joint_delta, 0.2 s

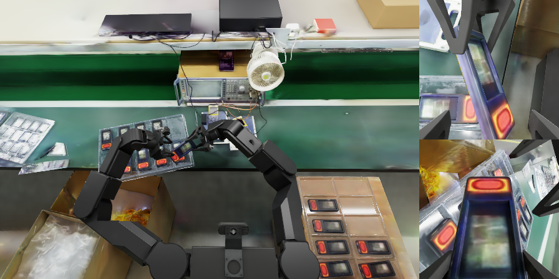R joints -84 1 60 -59 24 58 -46, 503 173 899, -20 88 -43, 35 48 81, 53. L joints 89 -58 -71 80 109 -50 -73, 464 253 929, 18 -69 -70, -97 -25 1, 64. Camera -123 48 1860, 56 3 -83, 2 -100 -3

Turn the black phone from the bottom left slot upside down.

R493545583420648271382488 L501501500497501501501500
